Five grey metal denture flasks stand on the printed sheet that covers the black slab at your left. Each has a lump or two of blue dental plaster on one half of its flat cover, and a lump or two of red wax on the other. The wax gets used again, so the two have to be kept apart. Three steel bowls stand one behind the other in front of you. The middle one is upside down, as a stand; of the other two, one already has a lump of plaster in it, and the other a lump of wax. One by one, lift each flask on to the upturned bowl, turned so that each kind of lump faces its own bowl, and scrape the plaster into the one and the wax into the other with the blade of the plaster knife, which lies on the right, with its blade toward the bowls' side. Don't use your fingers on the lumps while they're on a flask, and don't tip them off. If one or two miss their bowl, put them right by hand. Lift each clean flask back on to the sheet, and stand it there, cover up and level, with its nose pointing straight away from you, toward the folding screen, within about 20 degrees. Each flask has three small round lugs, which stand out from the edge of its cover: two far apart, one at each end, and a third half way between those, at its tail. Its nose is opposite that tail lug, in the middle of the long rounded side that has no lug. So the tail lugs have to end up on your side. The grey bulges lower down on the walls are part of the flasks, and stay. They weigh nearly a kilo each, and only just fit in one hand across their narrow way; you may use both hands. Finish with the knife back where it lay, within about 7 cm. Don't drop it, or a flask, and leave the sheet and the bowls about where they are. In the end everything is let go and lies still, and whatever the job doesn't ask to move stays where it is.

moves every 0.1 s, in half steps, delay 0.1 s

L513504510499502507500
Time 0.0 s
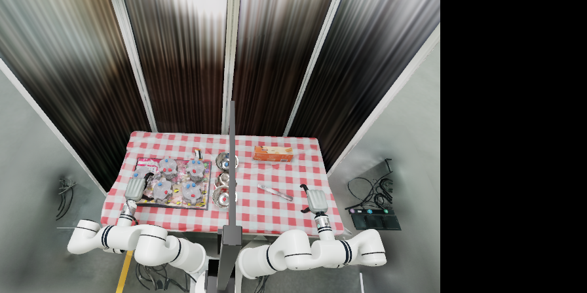C556 R608795372448577536498457590104e631720296 L428795385564567538498452588103e395728311

L525508520495506515500
L542508533493510520500
L548510538494512526500
L554510542495514526500
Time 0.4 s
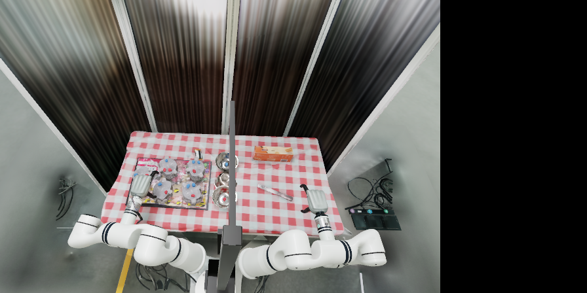C556 R608795372448577536498457590104e631720296 L433797390556576533509456589103e395726316

L554512541495514526500
L554512541496514528500
L554512541499514529500
L554512542501516528500
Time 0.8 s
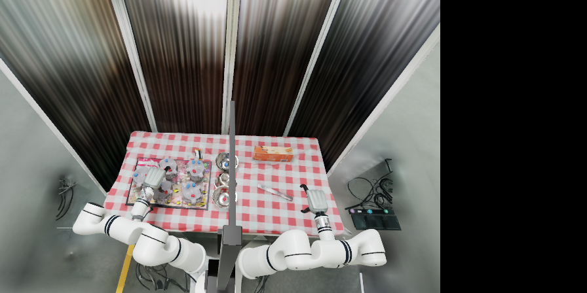C556 R608795372448577536498457590104e631720296 L443799398540588526526462589103e398724325

L557512539501516528500
L557512539503516529500
L557514539504516526500
L555514540506518526500
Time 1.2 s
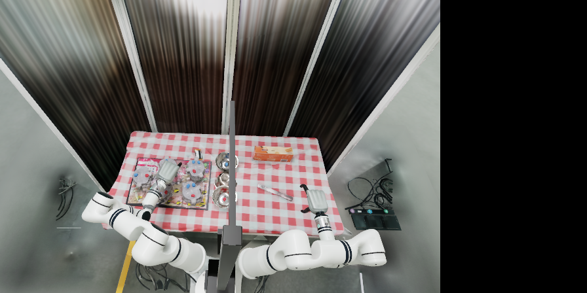C556 R608795372448577536498457590104e631720296 L454802406522594524544468584103e404724335

L555514540507518527500
L555514540510518528500
L557514537511518526500
L535510522506510515500
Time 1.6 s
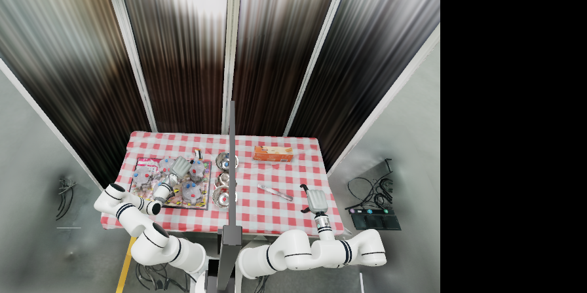C556 R608795372448577536498457590104e631720296 L464805415505596529561474575103e411726344

L528510516505508511500
L526514522507510517500
L533514521506512515500
L522510512504508509500
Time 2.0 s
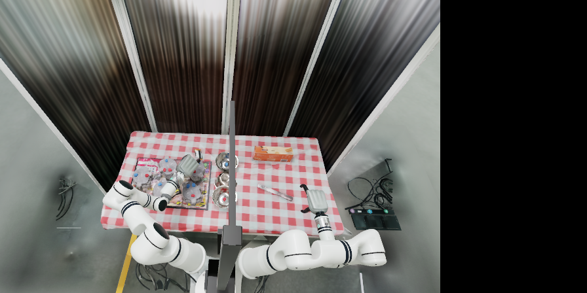C556 R608795372448577536498457590104e631720296 L470807419497594534569477569103e416728348

L517508510506506508500
L516510508505506507500
L516510508503506507500
L512508508503504507500
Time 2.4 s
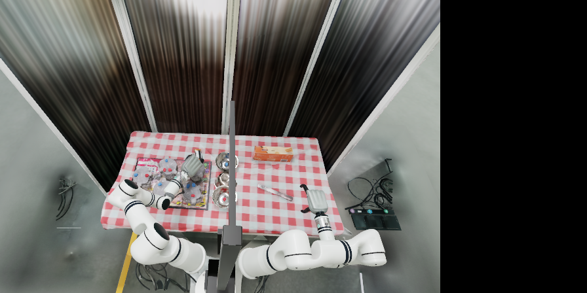C556 R608795372448577536498457590104e631720296 L473809422493593537573479565103e420731350

L512508508504504505500
L511508506504504505500
L513508505502506506500
L510504502
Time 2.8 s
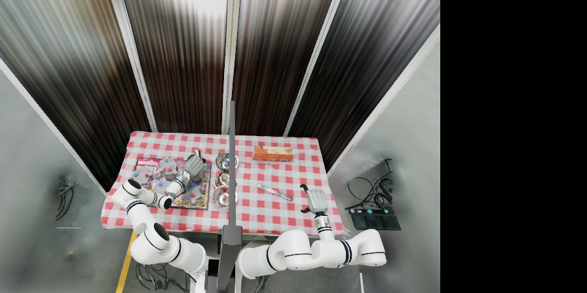C556 R608795372448577536498457590104e631720296 L475810424490591540575480563103e422732351

L504502500
hold
hold
R494514511493506499460 L502514499
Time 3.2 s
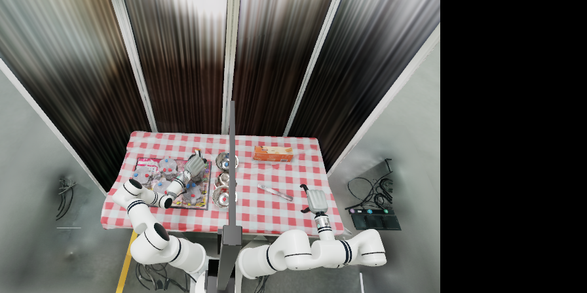C556 R608795372448577536498457590104e630721297 L476811424490591540576481562103e423733351

R488528522487514499460 L502526499
R478540535482520503480 L502534499
R476548540479524502500 L502536499
R472552542477524503500 L508528503
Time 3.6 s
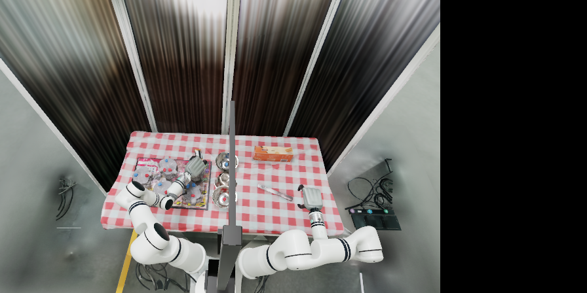C556 R606802377454582533507466594061e630723300 L476815424490591540576481562103e425736351

R470552543476524505500 L511520506499500503500
R472552542477524507500 L512516508491500510500
R470552543477524507500 L511516506485500517500
R473554539477524507500 L506514504483500518500
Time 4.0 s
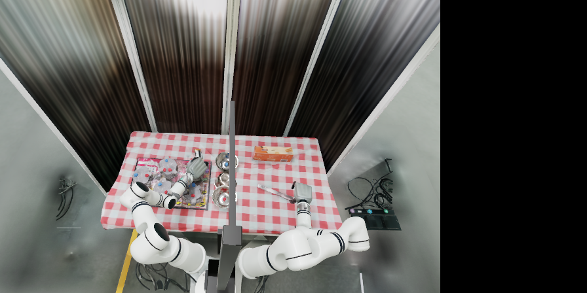C556 R601813385457587526524483596059e626730311 L478820425485592537577488562103e428737352

R477550538481522506500 L500512500485498515500
R486532523489514505500 L499506498490498508500
R488526518493510503500
R493532516492508501500
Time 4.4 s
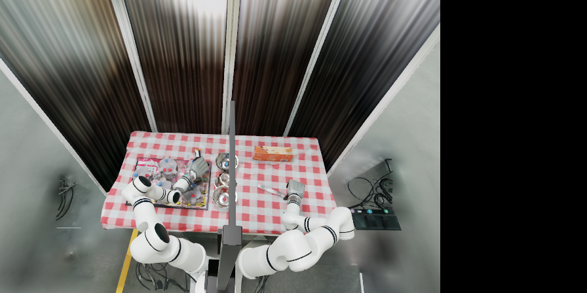C556 R598822391458588521536495593059e619736321 L478822425477593529577500563103e430733355

R489530515493508503500
R491520510494506502500
R494508507 L500500500500500500466
R497502503 L500500500500500500466
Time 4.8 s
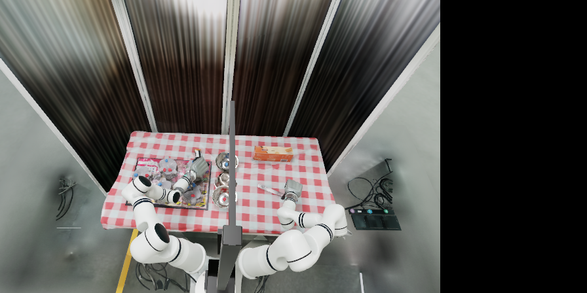C556 R596826393458588519541500591059e616739325 L478822425476593529577500563098e430733355

L500500500500500500481
L500500500500500500481
L500500500500500500481
L500496500
L500492500
L500486500
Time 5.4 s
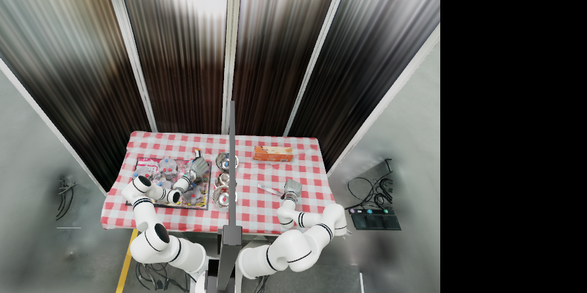C556 R596827394457588519541500591059e615739325 L478822425476593528577500563094e430732355

L500482504
L499478509
L500474511
L501470513506500500490
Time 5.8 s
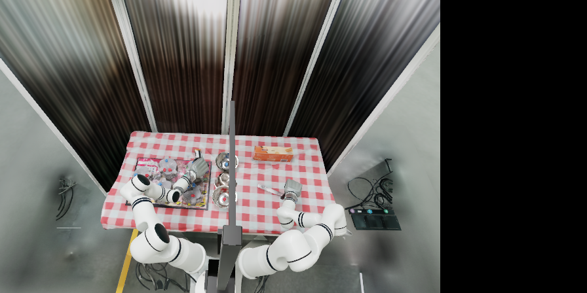C556 R596827394458588519541500591059e615739325 L478821423476594526577502563094e430730356

L502472514506500500490
L501476517506500500490
L500480515506500500490
L501484513506500500490
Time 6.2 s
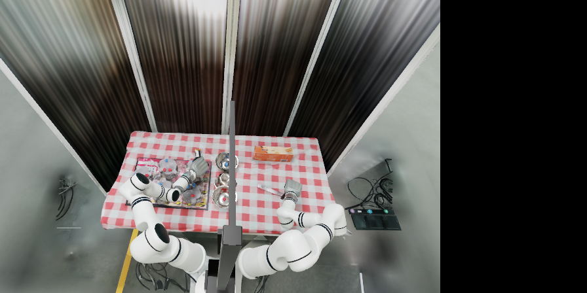C556 R596827394458588519541500591059e615739325 L478820423476594526578502563094e429729356

L501484513506500500490
L501484513506500500490
L500486511
L501492508
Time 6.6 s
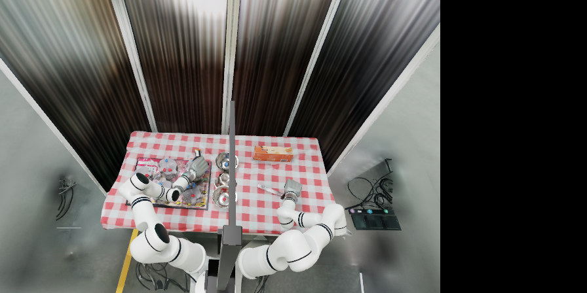C556 R596827394458588519541500591059e615739325 L478818424476593527578501563094e429728356

L502496504
hold
hold
hold
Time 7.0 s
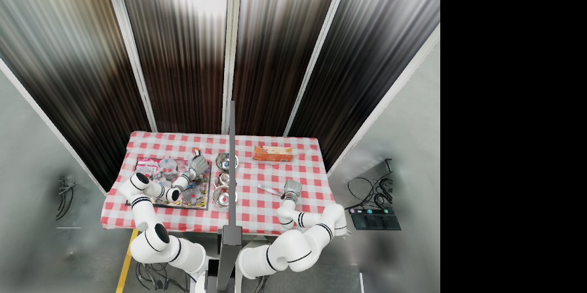C556 R596827394458588519541500591059e615739325 L478818425476593529578501563094e429728356

hold
R500512500 L502484499
R500526500 L502468499
R499534498 L511450500
R500534496 L519442499502496499490
R500526496 L542458491
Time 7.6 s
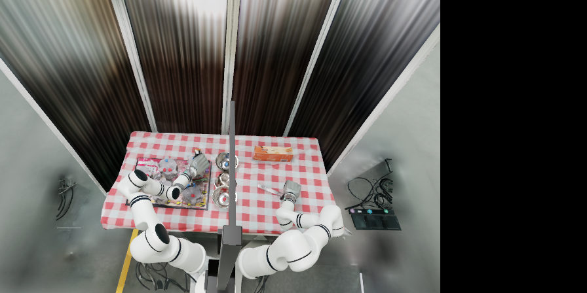C556 R596831394457588520541499591059e614742325 L479812424476593529578501563094e428723357

R501520497 L557476485499494498490
R501514497500500500484 L565494480497494499490
R501510497498500501484 L571502477
R501508497498500501490 L569504478499496498490
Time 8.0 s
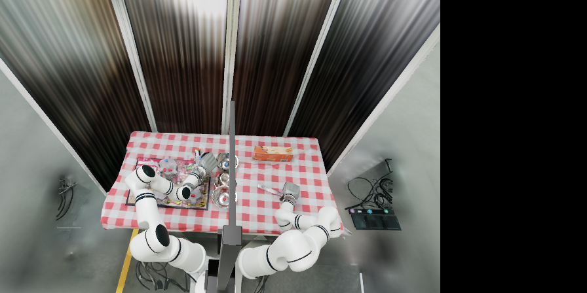C556 R596835394458588520541499591048e612744324 L489806422475593528576500566094e436720360

R501506497 L567504479499494498490
R499504498500500500466 L567504479
R499504498500500500468 L567504479498496501490
R502502499500500500482 L568504481500496500490
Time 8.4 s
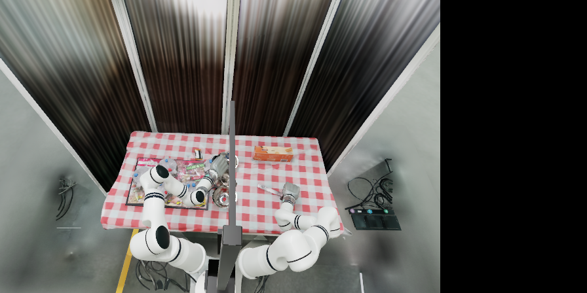C556 R596836394457588519541500591024e612745324 L504807417474593527573500568094e449724362

R501502497500500500482 L570504480499496498490
R501502497500500500482 L561514481500496500490
L553524482
R501492497 L530528488
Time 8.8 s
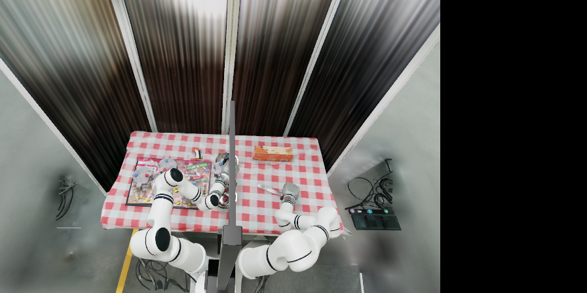C556 R596836394457588519541500591024e612745324 L517808414474593527571500571094e461728362

R501482497 L511528495
R503470501 L501522502
R503462503 L500520500
R502468506 L499512498
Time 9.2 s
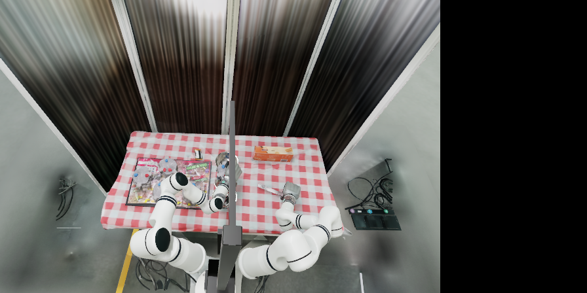C556 R596832393457588518541501591024e613743325 L520812413474593527570500571094e465732360

R502478504 L499506498
R500488504 L500504500498500501515
R500494504 L500504500498500501515
R502494504 L502502499500500500510
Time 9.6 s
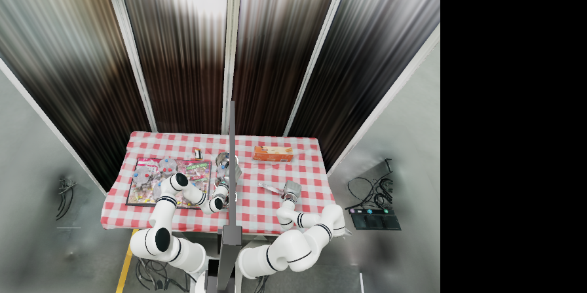C556 R596829393457588519541501591024e615740325 L520813413473593526570500571094e465733360

R502496504 L501512491
R502496504 L499512492
R499496503 L498508494
L498494496
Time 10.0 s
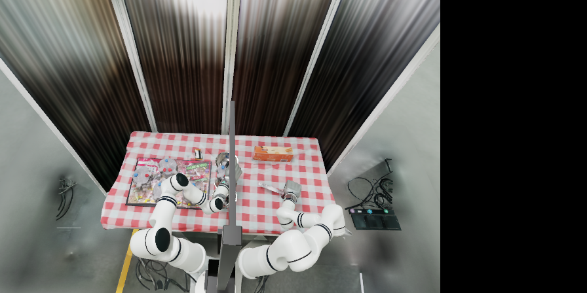C556 R596829393457588519541501591024e615740325 L520813414474592527570499571096e466733360

L499482498
L501470502
L502468504
L503472501
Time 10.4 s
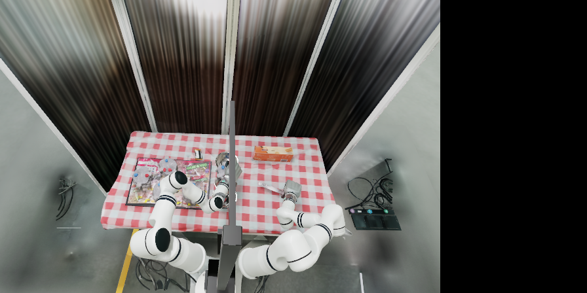C556 R596829394457588519541500591024e615740325 L520809413473593526570500571097e465730361

L501484502
L500486500
L502484499
L503482501
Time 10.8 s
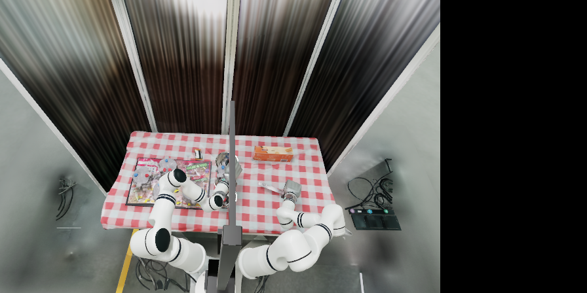C556 R596829394457588519541500591024e615740325 L520806413473593526570500571097e464727362

L501484502
L500484500
L502484499
L502490499
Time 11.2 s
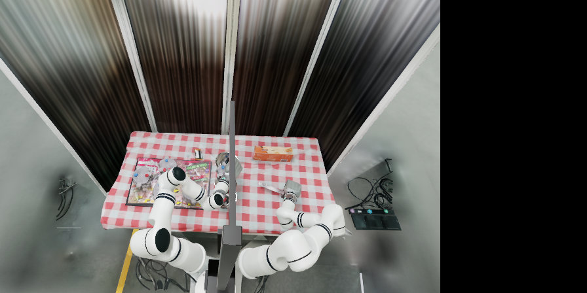C556 R596829394457588519541500591024e615740325 L520803413473593526570500571097e464725362

L501496502
hold
hold
R490488508500496500490 L485498500498502496500
R478476515500490500490 L470496500498502490500
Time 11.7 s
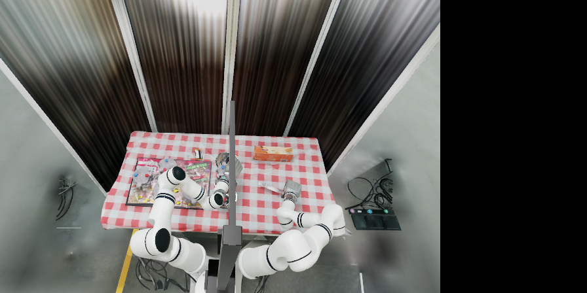C556 R596829394457588519541500591024e615740325 L520802413473593526570500571097e464724362

R464464523500486500490 L447498502496500486500
R457460527500484500490 L436498503498500484500
R454456530501484502490 L430496503498500484500
R456456529500484500490 L431496500498502484500
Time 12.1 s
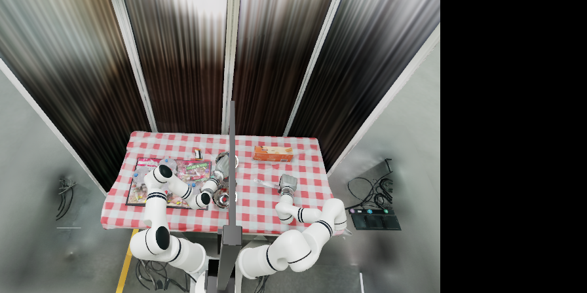C556 R588821399456589515531500595024e615734329 L510801413485596524570493571097e449723362

R456454529500484500490 L432496502497502482500
R454454530498484501490 L429498501495502483500
R454458530498484501490 L431498500496502484500
R451458529500484500490 L434498502498502486500
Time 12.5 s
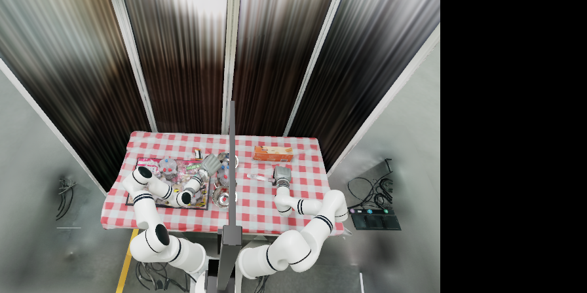C556 R579811405455589509519500598024e613727335 L496800414499598521569485570097e431721358

R445470529500482500490 L451498501500502489500
R442480533500480500490 L464500502500502496500
R441502529500482500490 L485500500
R441514529500484500490 L493500499
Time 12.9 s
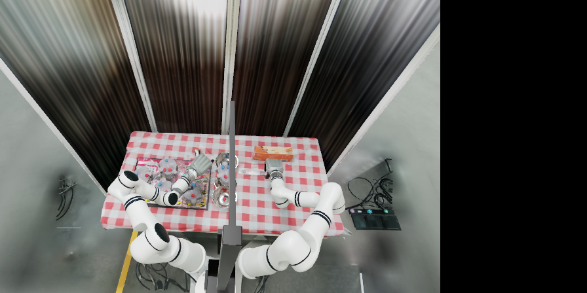C556 R568806412455589503506499600024e609722340 L488800414506598520569481570097e421720354

R443526513498490501490
R450526504
R451520496
R450508499
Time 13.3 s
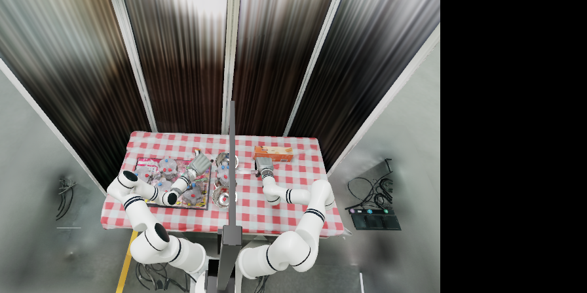C556 R557809414454589501500500600024e603726344 L487800414506598521569481570097e421720353

R450504499
R448502500
R458502498
R468502500
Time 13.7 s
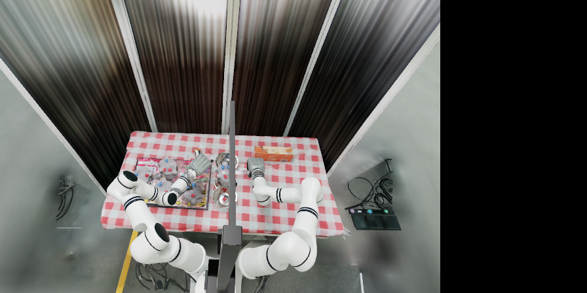C556 R547810414455589500500500600024e595728348 L487800414506598520569481570097e421720353

R489502520
R497502536500504500490
R504502552500506500490
R500504556498506501490
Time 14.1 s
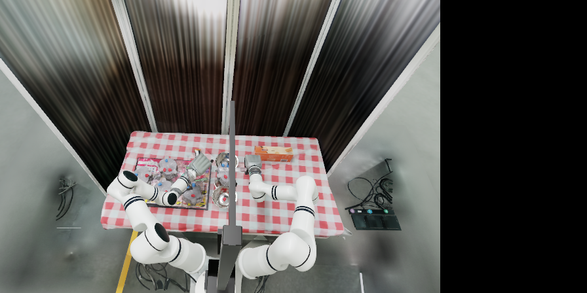C556 R545810420455589502502499600024e591728350 L487800414506598520569481570097e421720353

R500502558498506501490
R499502555499506503490
R498502510499502503490
R494504466498496501490
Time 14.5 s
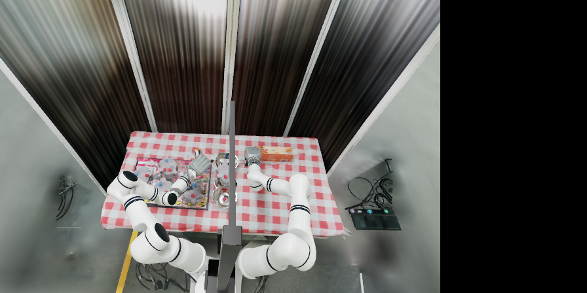C556 R545809430455589503506500600024e586728352 L487800414506598520569481570097e421720353

R497506441498494501490
R504504438500496500490
R506504435499496498490
R504502436499494498490
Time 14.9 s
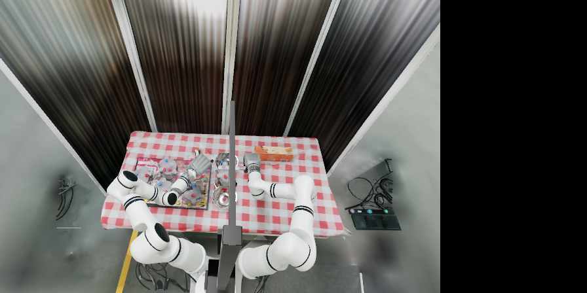C556 R543810419454589501502500600024e590728350 L487800414506598520569481570097e421720353

R506502435
R509504433500496500490
R510504435500494500490
R510504440
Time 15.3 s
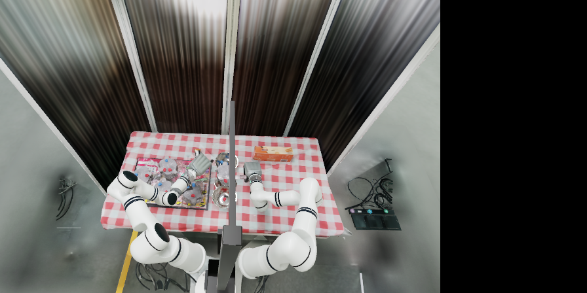C556 R543810406454589499497500600024e596729347 L487800414506598520569481570097e421720353

R521498463501496502490
R532496483500494504490
R553496493502494506490 L517502499496502495500
R561498490506492508490 L534504499492502492500
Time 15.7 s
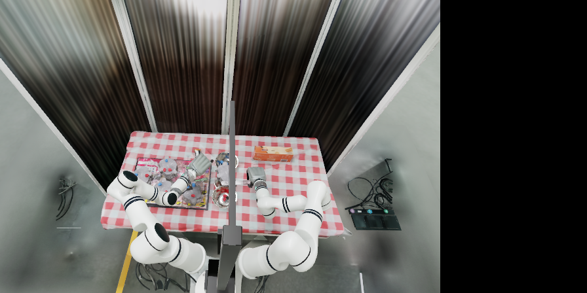C556 R548808400452588498493499600024e603728343 L487800414507598520569481570097e421720354

R567508490510490513490 L558502498492504490500
R564516488515488515490 L569502495488504488500
R566528486517488515490 L573504494486504488500
R561532486519488514490 L569504495488504488500
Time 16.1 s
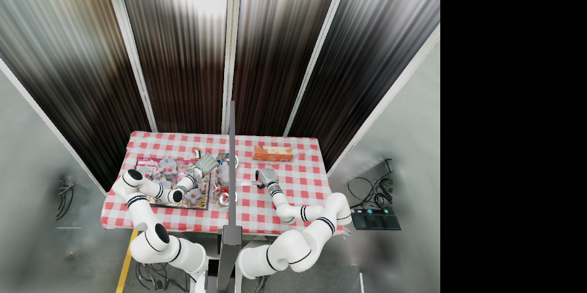C556 R560809399442581502487488598024e617728329 L498801413514598513569481570097e426721356

R538526488511492506490 L544502497492502492500
R525526487510492504490 L538502497493502494500
R521522493514492512490 L542502498492502492500
R531530491512492508490 L544502497492504492500
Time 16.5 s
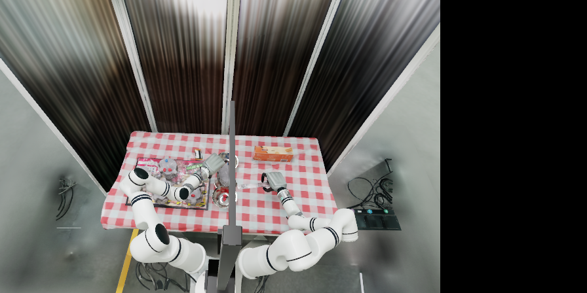C556 R567813398434575507484476596024e621735318 L507801412520598507569481570097e430722358

R520520492509494505490 L530502499495502493500
R515516494508496503490 L523500499496500495500
R513516495507496506490 L524500496496500495500
R513516495506496504490 L523500497
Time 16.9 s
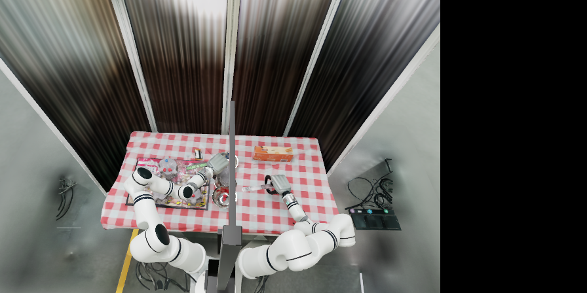C556 R571816397430571510482470594024e620739315 L512802412523597503569481570097e433723359

R510514494505498502490 L519500499497502497500
R508512494505498502490 L517500499
R510512494504498505490 L517500499497502497500
R511512495504498505490 L519500499496502495500
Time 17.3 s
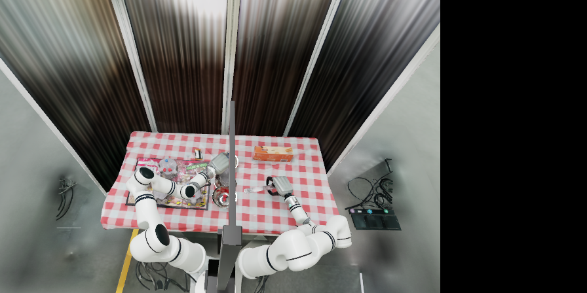C556 R574818396428568511481464591024e618743315 L516802412525597501570481569097e435724359

R507510497 L515500500
R503508497 L510498498
R501504497 L506498498
R500504496
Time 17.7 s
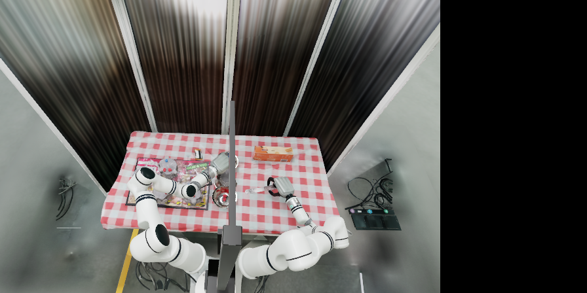C556 R575819396427567512481462591024e617745315 L518802412526596500570481569097e435724360

R500504496
R500504496
R499502498
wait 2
L500514500
L500526500
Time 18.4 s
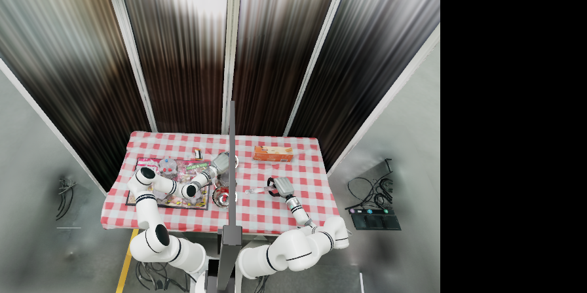C556 R575819396427567512481463591024e617745315 L518802412527596500570481569097e436725360

L501536497
L501540497498498501500
L505532502
L508524508499500503500
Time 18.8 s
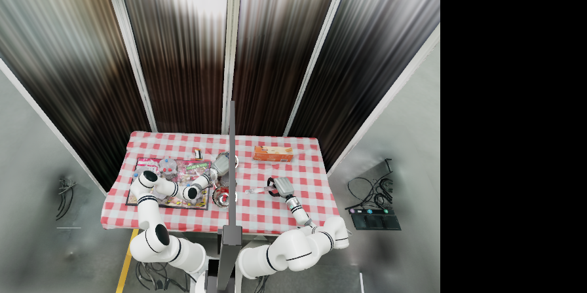C556 R575819396426567512481463591024e617745315 L519808412527596500569481570097e437729359

L508518508491500510500
L510518504485500515500
L505514502483500516500
L497516497483500518500
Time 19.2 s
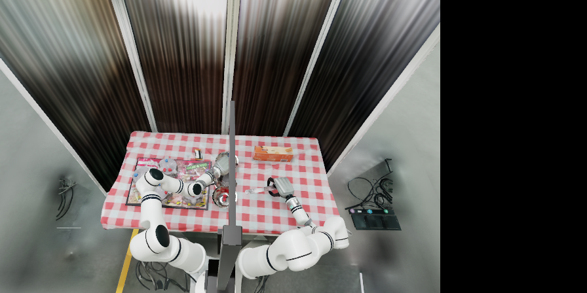C556 R575819396426567512481463591024e617745315 L521812413520598492570491571097e443727361

L495510498489500511500
L497504499
L496502502501500502468
L498502501501500502468
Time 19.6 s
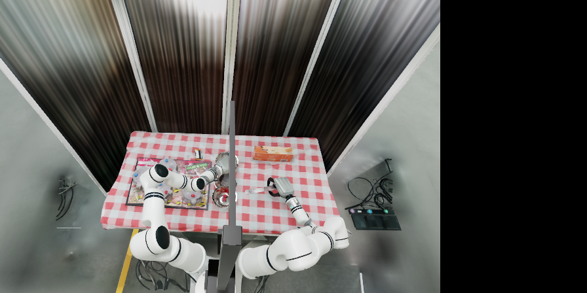C556 R575819396426567512481463591024e617745315 L520814413514598486570500571095e448722363

L498500501500500500481
L498500501500502500481
L498502501500500500481
L500496504
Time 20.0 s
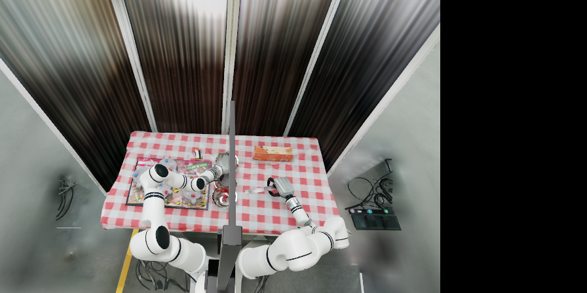C556 R575819396426567512481463591024e617745315 L520814413514598486570500571092e448722363

L502492510
L501478508
L500462506
L504466509
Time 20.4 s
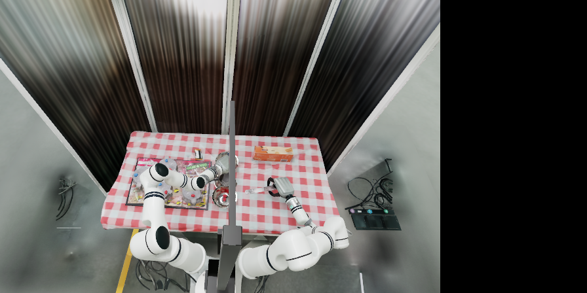C556 R575819396426567512481463591024e617745315 L520813413513598484570502571092e448720363

L504480514
L502490510
L504490509
L504490509
L504490509
L502490510
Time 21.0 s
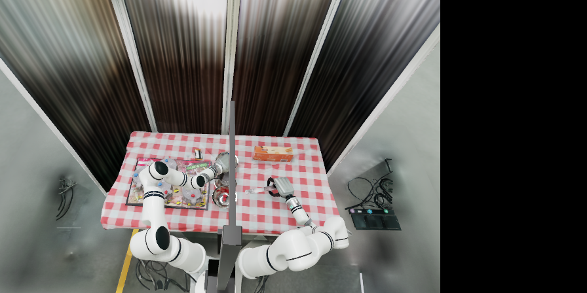C556 R575819396426567512481463591024e617745315 L520810413513598485570501571092e448718363

L503492507
L502494504
hold
hold
